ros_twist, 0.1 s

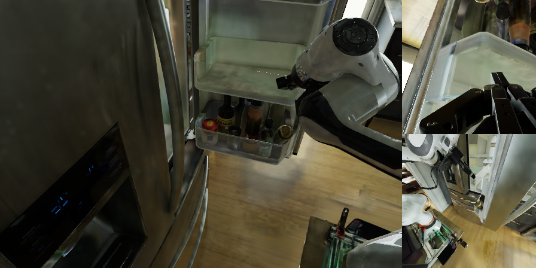R 340 -295 623, 28 -63 -72, 82 55 -16, 2. Camera 272 430 1066, 32 -66 -68, -90 -44 0

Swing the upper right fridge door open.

twist: {linear: {x: -0.025, y: -0.147, z: -0.001}, angular: {x: -0.03, y: -0.17, z: -0.10}}
gripper: {position: 0.002}
